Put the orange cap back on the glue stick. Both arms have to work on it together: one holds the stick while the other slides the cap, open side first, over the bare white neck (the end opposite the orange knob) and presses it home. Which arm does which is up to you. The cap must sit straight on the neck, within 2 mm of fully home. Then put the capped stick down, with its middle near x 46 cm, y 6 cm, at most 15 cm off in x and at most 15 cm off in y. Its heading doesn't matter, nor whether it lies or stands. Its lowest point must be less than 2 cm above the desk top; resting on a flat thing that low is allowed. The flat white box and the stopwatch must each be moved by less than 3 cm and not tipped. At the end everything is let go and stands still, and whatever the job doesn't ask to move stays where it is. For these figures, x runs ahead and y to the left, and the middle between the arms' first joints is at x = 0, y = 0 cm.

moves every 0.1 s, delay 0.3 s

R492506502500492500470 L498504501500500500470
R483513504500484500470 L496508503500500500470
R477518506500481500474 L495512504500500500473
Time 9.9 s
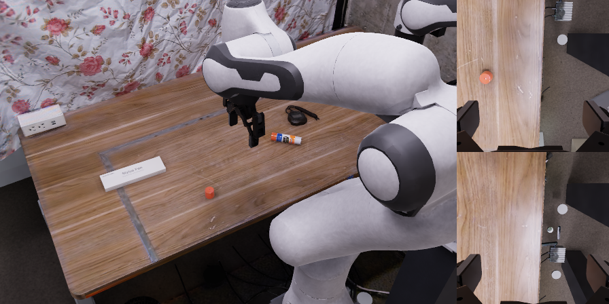C543 R612693522502600498551497414085e670606420 L504690462501600500550499414085e561606359

R479517507500481501483 L494512504500500500482
R481514507500481501492 L494511504500500500491
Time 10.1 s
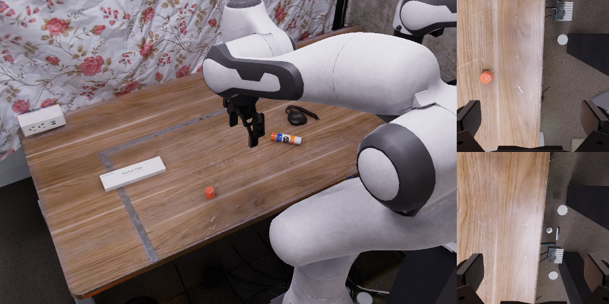C543 R609695522502600498561498421072e669605423 L503692463501600500550499414073e561606360

R481514507500481501500 L493512504
R479516507500481500500 L492515505
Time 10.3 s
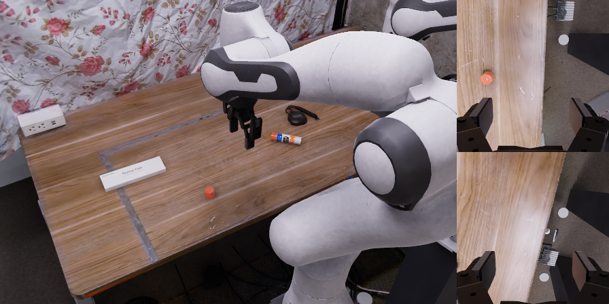C543 R605698523502600498569498428059e668603427 L503694463502600500550499414059e560605361

R479516507499481500500 L492518506
R479515506499481500500 L492518506
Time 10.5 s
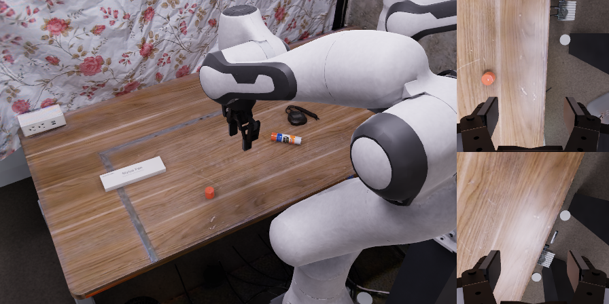C543 R601701524501600499579498439055e667602431 L502696464502600500551499414055e559604363

R479515507500481501500 L491518506
R479516507500481501500 L491517506
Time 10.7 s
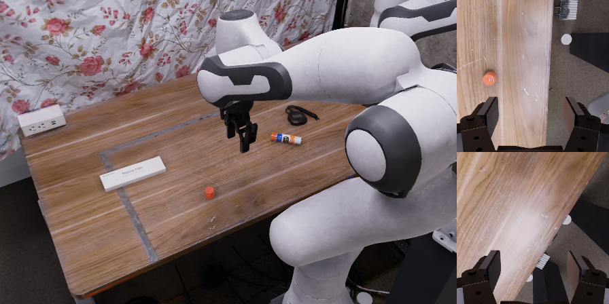C543 R596705525501600498589498454055e664600438 L500700466502600500551499414055e557603366

R480516507500481500500 L491518506
R479516507500481500500 L491518507500501501500
